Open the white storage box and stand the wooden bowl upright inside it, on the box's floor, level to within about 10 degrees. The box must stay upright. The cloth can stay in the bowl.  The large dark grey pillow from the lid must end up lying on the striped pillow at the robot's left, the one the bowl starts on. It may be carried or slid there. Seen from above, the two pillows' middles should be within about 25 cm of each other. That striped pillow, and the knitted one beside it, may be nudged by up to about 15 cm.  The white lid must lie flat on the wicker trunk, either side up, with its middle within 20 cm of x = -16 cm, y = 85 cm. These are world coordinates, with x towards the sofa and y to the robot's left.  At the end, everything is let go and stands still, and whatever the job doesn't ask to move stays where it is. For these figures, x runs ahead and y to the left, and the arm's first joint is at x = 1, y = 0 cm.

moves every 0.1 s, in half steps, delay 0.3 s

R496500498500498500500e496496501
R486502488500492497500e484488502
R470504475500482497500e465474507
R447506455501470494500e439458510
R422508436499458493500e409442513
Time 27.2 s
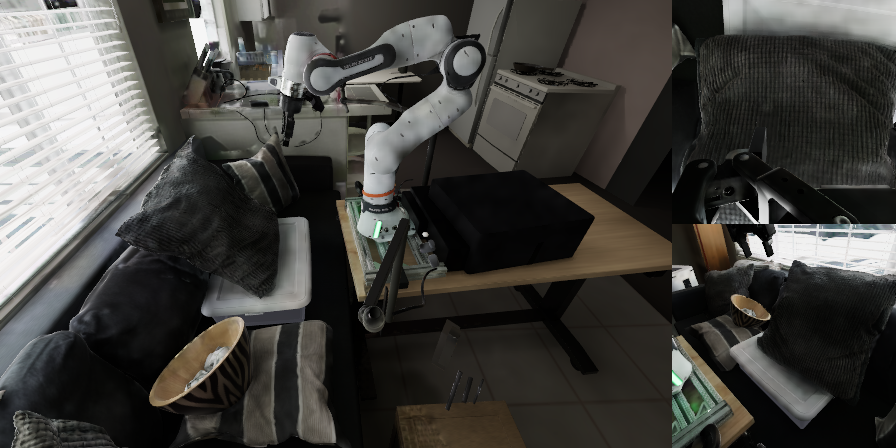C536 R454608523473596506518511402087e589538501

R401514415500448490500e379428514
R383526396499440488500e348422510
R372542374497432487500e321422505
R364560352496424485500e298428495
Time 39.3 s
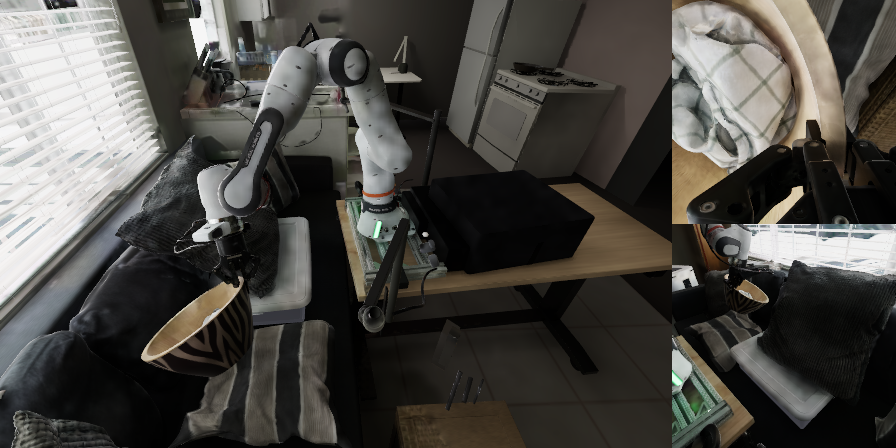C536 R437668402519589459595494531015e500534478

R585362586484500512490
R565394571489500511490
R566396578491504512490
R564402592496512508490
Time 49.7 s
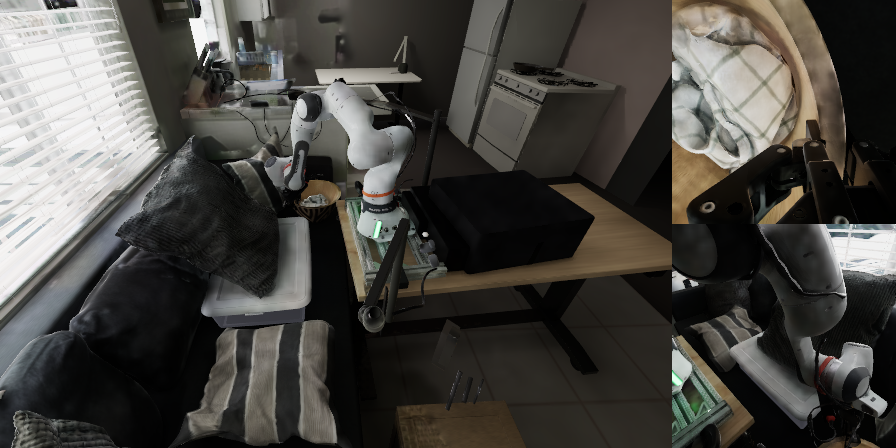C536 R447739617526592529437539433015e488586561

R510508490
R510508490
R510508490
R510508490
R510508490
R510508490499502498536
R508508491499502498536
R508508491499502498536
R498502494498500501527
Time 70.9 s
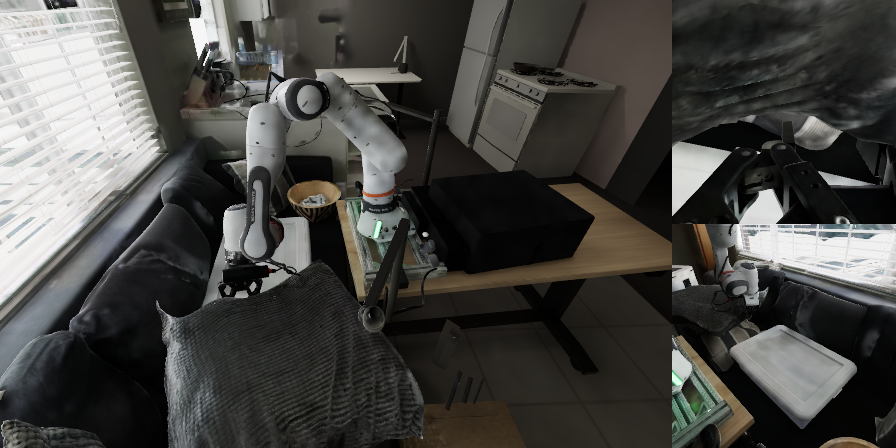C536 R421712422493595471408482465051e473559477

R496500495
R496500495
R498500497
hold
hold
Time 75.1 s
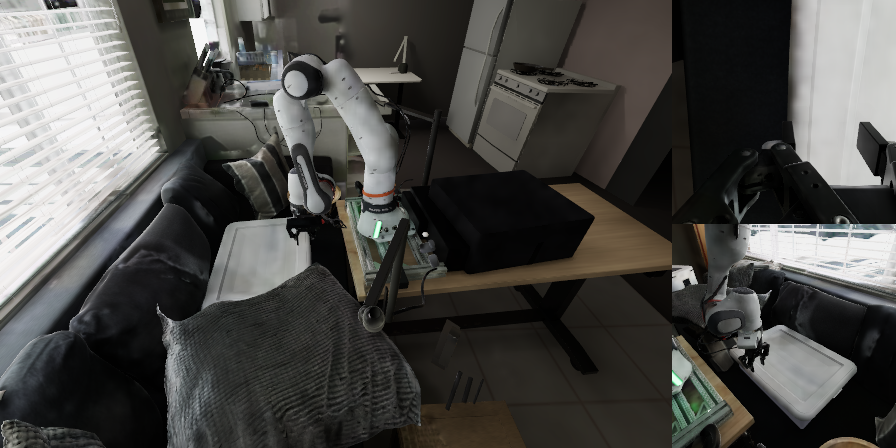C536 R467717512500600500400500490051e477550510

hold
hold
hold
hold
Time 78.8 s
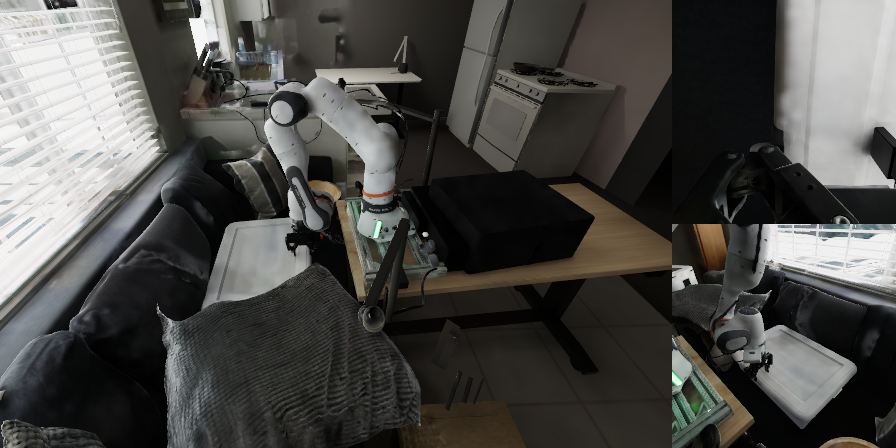C536 R464735512498600500401498490064e465570512

R511502501
R511502501
R511502501
R511476514
R508450527502500496490
R506416556505500496490
R500384584508500497490
R490350584507500499490
R484368558
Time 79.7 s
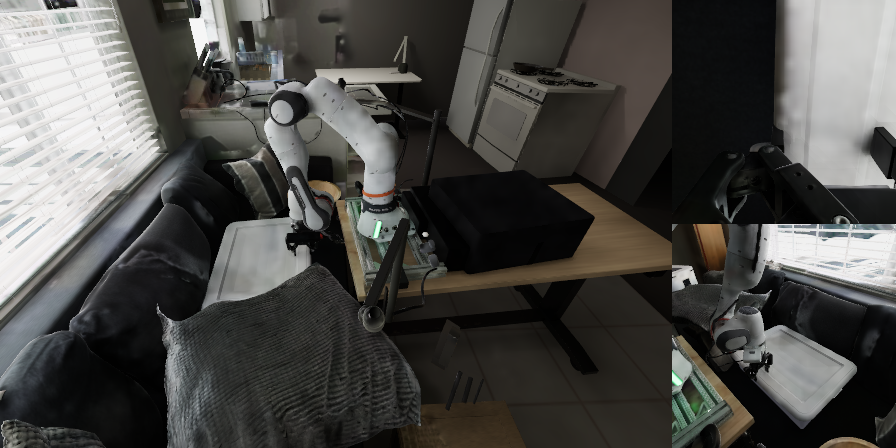C536 R464734513499600501400499490064e466568512

R482352539
R484340525498496504490
R486322524498496504490
R486352518499496506490
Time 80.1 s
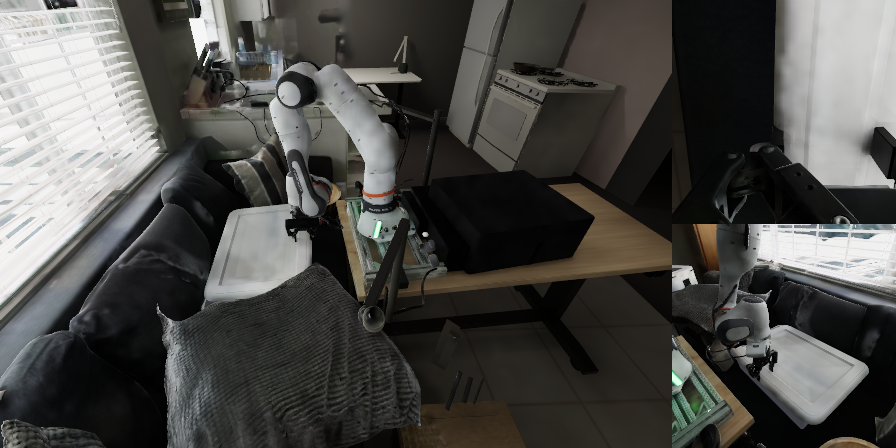C536 R464720524502600505400502493064e477551512

R488342514498496507490
R493336508498494507490
R495322504495494506490
R494354502496494508490
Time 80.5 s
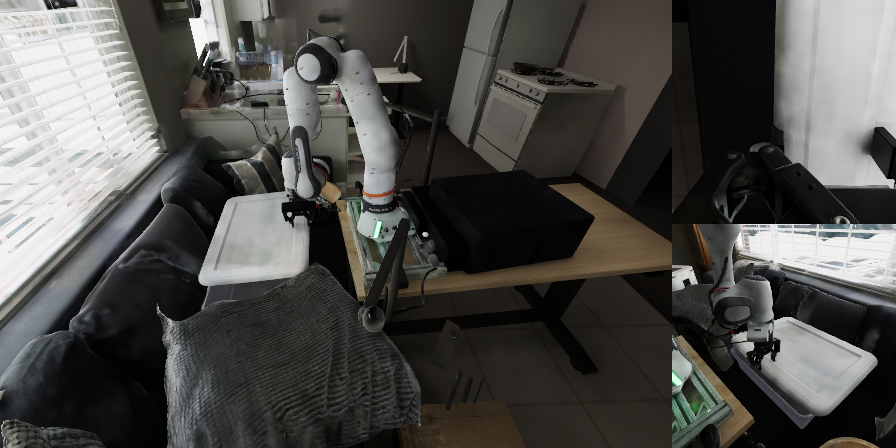C536 R463704527503600505400503493064e492537510

R493346498495496509490
R495342494496496508490
R495326491496496508490
R493358498500496510490
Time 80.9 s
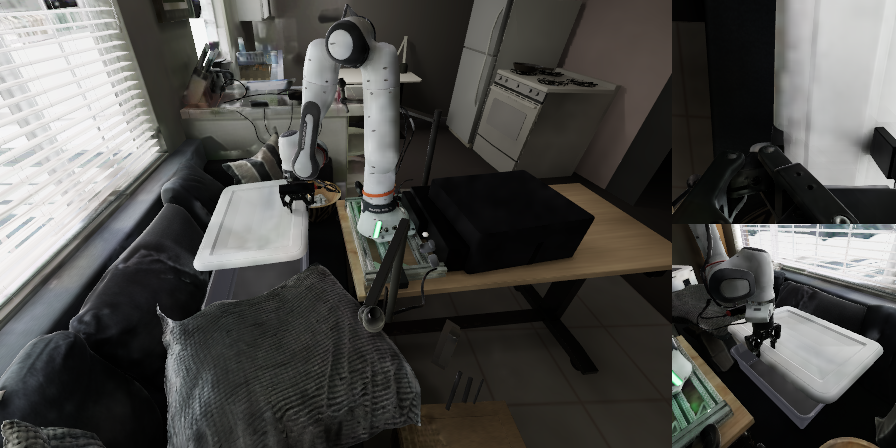C536 R462686528504600502400504492064e515525507

R491352492501498512490
R493346485503498510490
R493334472503500508490
R489322466505502509490
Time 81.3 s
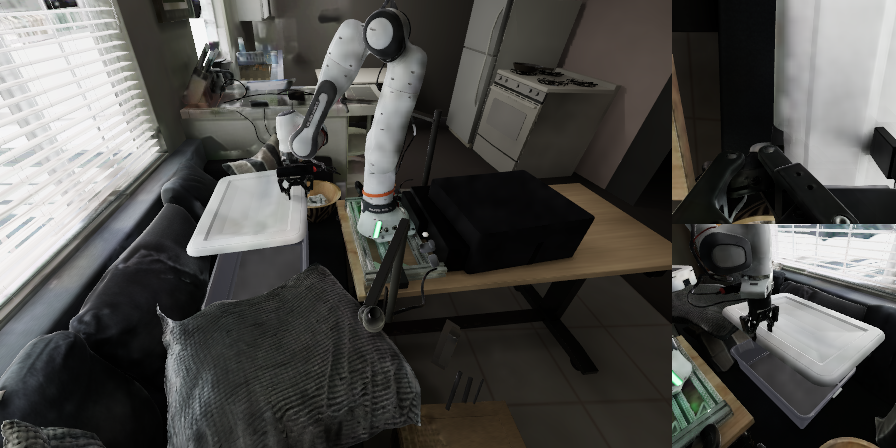C536 R462666525504600499400504491064e542521503

R486358475503502510490
R484356470503504510490
R486354465502504509490
R484338457503504508490
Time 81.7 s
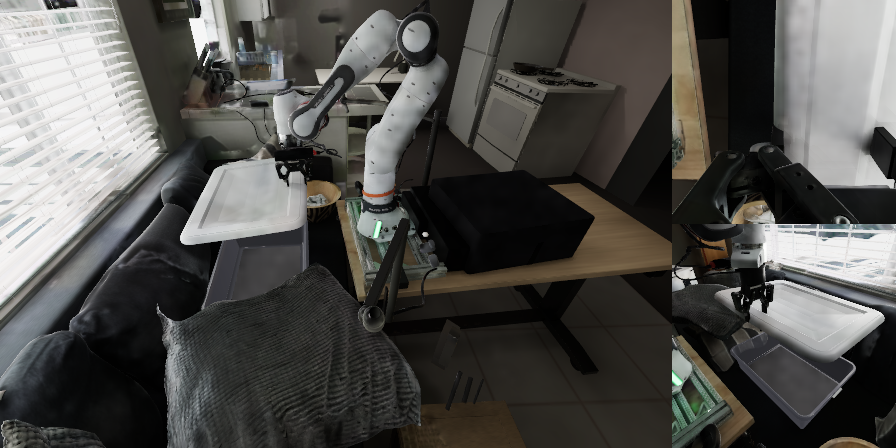C536 R463650520505600499401504489064e559523500

R480324452502504509490
R483360468503504510490
R485358468502506509490
R487356467503506508490
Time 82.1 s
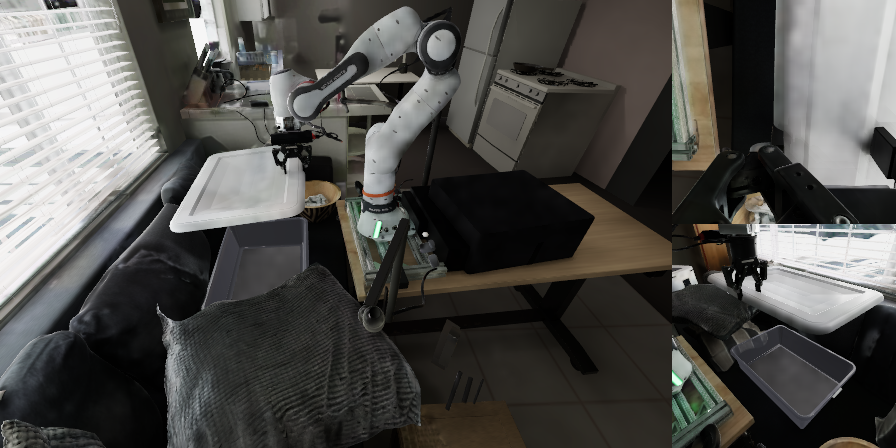C536 R463633513504600499401504489064e572527499

R487338457502506506490
R483324452503506508490
R483360468503506508490
R484358470502506506490
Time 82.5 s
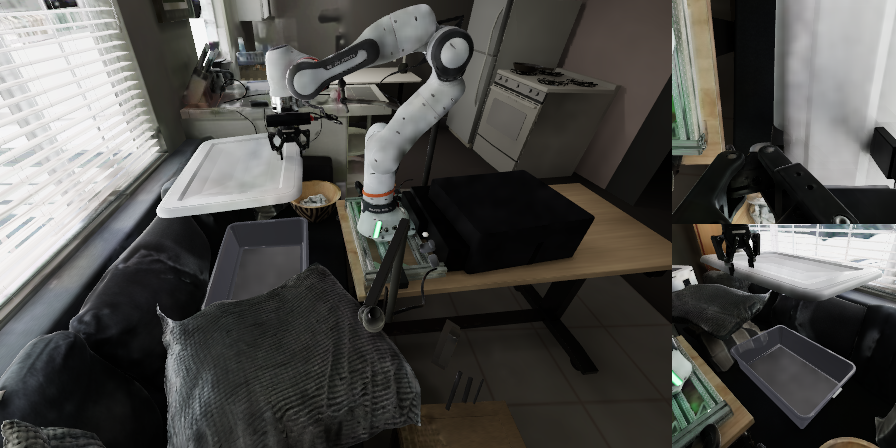C536 R462617507503600499401503489064e578530498

R485356468502506506490
R485338458501506504490
R481324454502506506490
R480362468502506506490
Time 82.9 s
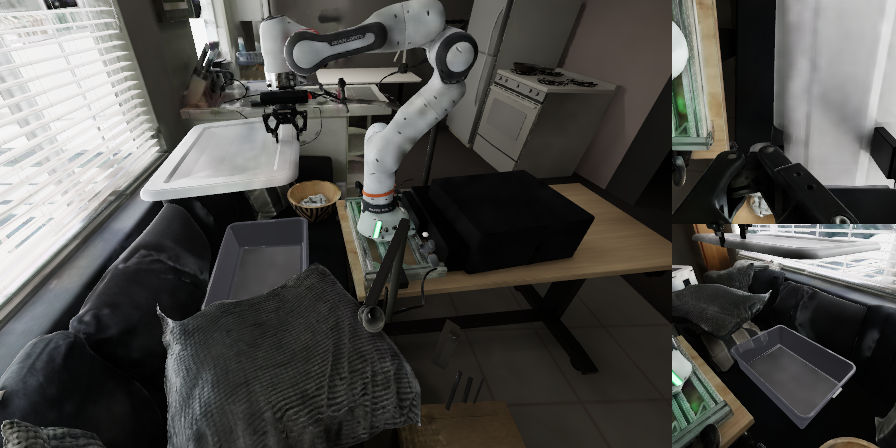C536 R461599499502600500401502489064e580531498

R478362469502506503490
R479358466501508502490
R478340459501508502490
R474324454502508503490
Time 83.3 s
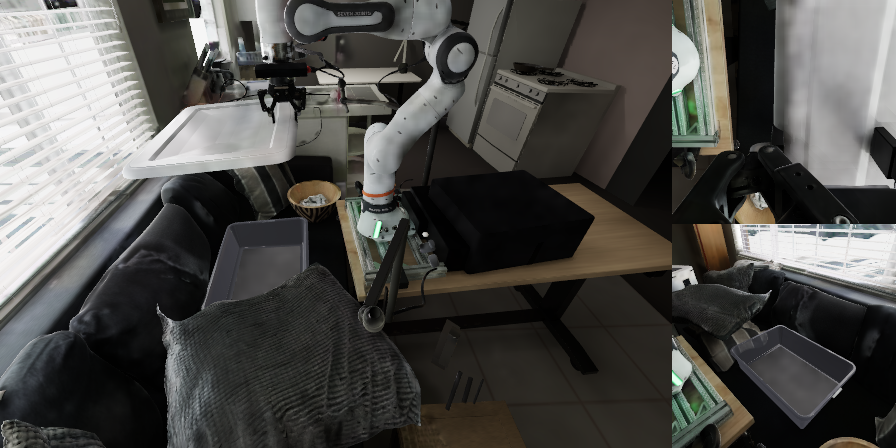C536 R462580492501600500401501489064e578531498

R475362468501508504490
R476404486501508504490
R478442502502508503490
R481464512501508502490
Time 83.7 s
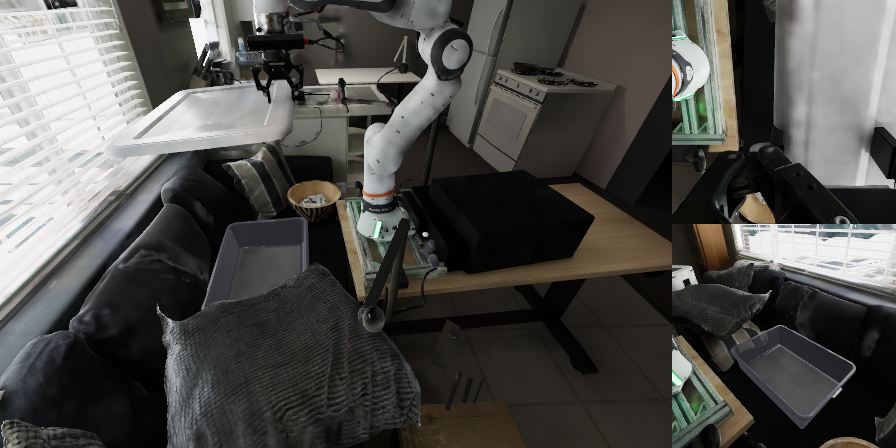C536 R461561483501600500401501489064e573528497

R484468512502508503490
R487470513501506504490
R491474515501504504490
R495484514
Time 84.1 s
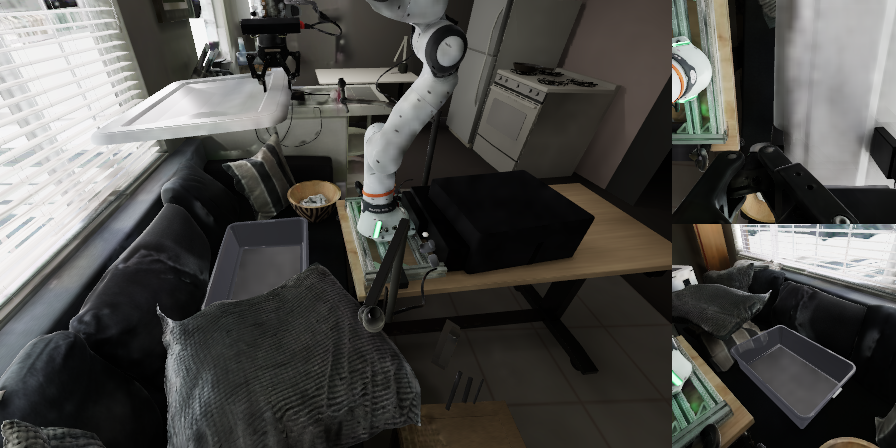C536 R460557482502600499400502490064e569526497

R499494511
R501502507
R502504503
R501506502
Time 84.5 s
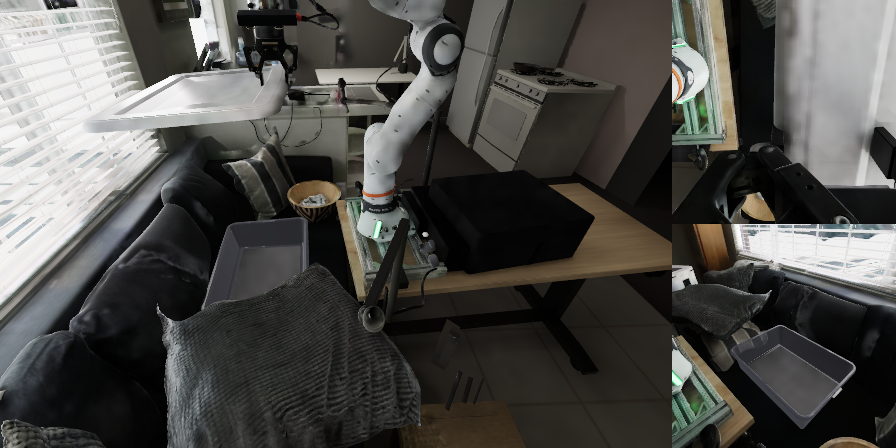C536 R459553483500600499400500493064e568526497

R502504499
R502504499
R502504499
R502504499
R502504499
R500504500
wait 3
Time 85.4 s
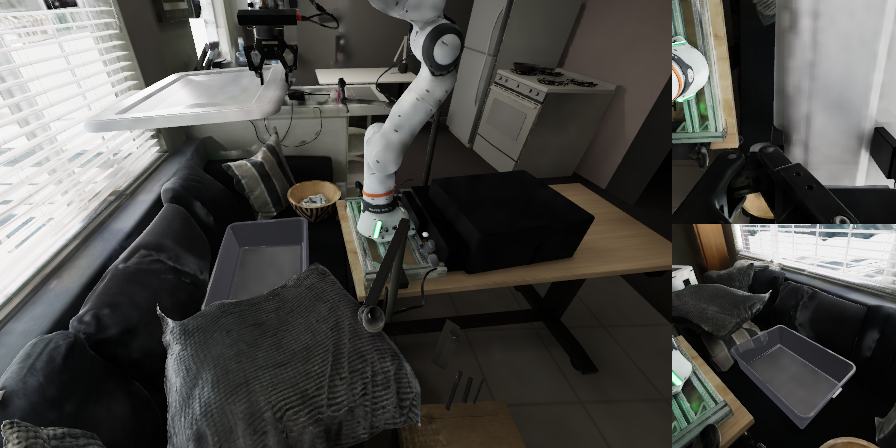C536 R459553484500600500400500493064e568526497

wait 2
R500500497e503502500
R500500487501494502490e504500505
R503500472501490502490e501500512
R506500452501482502490e500500520
R510498431498476501490e496498531
R515498412498470501490e492498542
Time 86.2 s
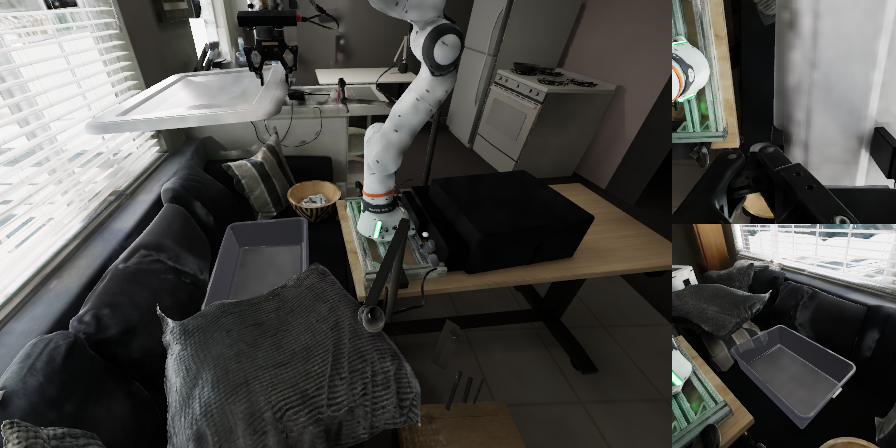C536 R459554483501600500400501492064e568526497

R521498397498464501490e487496548
R529498384498460501490e479494552
R537498372498456501490e470494556
R545496363498454501490e462492558
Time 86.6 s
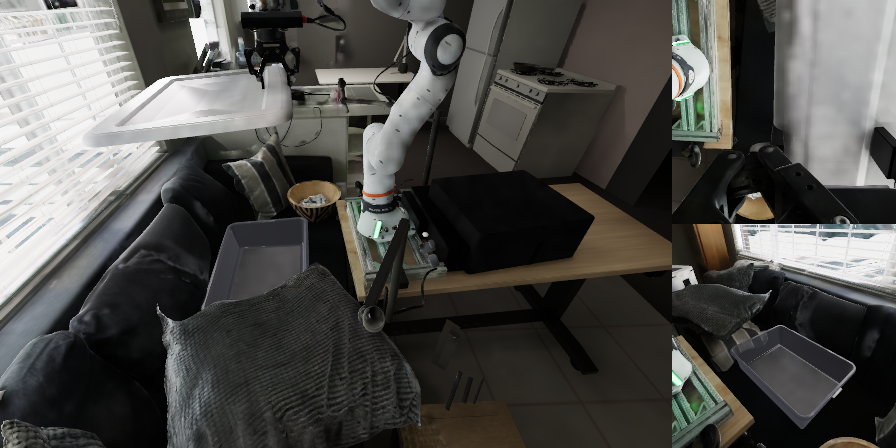C536 R461554474501600501402501481064e568526500

R558496356497450500490e453490557
R572494352497448500490e445490556
R588492350497446500490e438490551
R604490350497444500490e432488546
